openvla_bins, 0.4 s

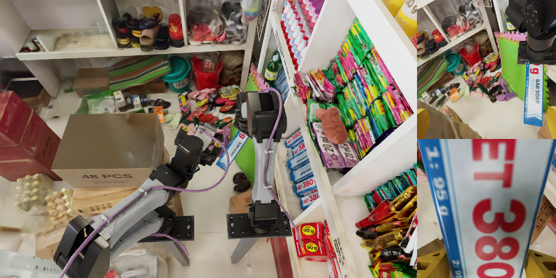R 174 -43 1149, 19 22 96, 80 54 -28, 57. L -23 -6 843, 25 -54 81, 89 46 3, 92. Camera 870, -1 -53 -85

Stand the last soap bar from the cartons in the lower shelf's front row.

171 140 158 152 189 141 45 128 128 128 127 128 128 255
